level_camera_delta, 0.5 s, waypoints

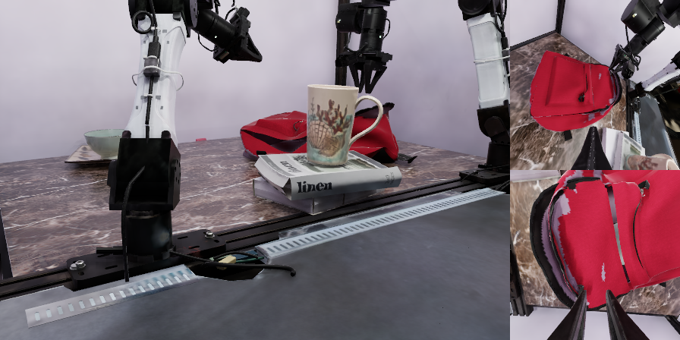R 281 91 1187, -12 99 -9, -61 0 79, 28. L 5 10 1095, 75 49 44, 66 -50 -57, 0. Camera 269, 0 25 97, 100 1 0

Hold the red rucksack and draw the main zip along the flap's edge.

R544505492496502505501 L579529529498489502500
